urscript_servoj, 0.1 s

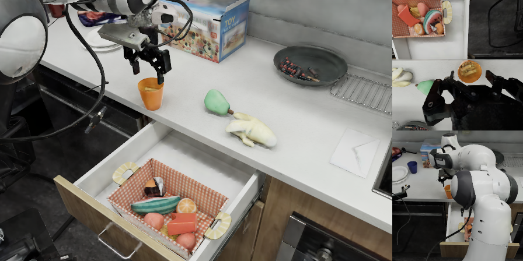R joints 5 31 29 -89 -17 115 20, 603 325 307, -1 0 -100, -31 95 0, 87. Camera 222 -388 811, 46 59 -66, 79 -61 0
servoj([0.0839, 0.5496, 0.5066, -1.5562, -0.2895, 2.0130, 0.3509])
rq_move(3)

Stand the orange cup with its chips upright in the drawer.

servoj([0.1133, 0.6118, 0.4808, -1.5484, -0.3231, 2.0761, 0.3858])
rq_move(2)
